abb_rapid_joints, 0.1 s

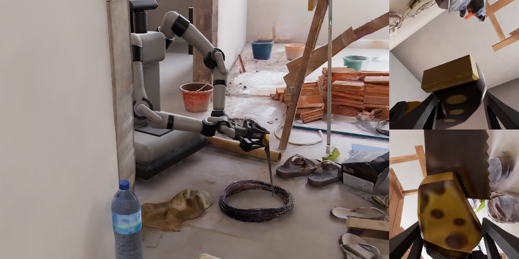R joints -13 10 -39 -80 114 -2 2, 582 65 223, 81 55 -20, -24 -1 -97, 60. L joints -51 19 -107 -66 -125 25 -84, 541 136 211, 96 29 1, -25 82 52, 50. Camera 1239 -1474 866, -52 79 -34, 84 55 0
T_ROB_R: MoveAbsJ [-13.1,9.7,-38.6,-80.3,113.8,-2.0,1.5], vmax, fine, tool0;
T_ROB_R: g_MoveTo 60.2;
T_ROB_L: MoveAbsJ [-51.2,19.4,-107.3,-65.7,-124.6,25.1,-83.9], vmax, fine, tool0;
T_ROB_L: g_MoveTo 50.0;

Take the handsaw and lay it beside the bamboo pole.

T_ROB_R: MoveAbsJ [-13.1,9.8,-38.6,-80.3,113.8,-2.1,1.7], vmax, fine, tool0;
T_ROB_R: g_MoveTo 20.2;
T_ROB_L: g_MoveTo 7.9;
